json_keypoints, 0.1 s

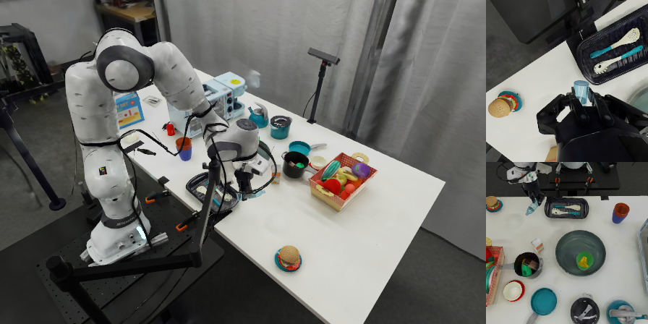R 382 -211 102, -2 4 -100, 51 86 2, 34. Camera -199 -748 977, 55 51 -66, 68 -73 0
{"arm": {"points": [383.5, -215.5, 221.7, 368.0, -234.3, 101.2, 395.1, -188.2, 102.4]}}

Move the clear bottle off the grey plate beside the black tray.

{"arm": {"points": [375.4, -239.3, 169.7, 369.3, -248.0, 49.8, 379.5, -230.8, 49.7]}}
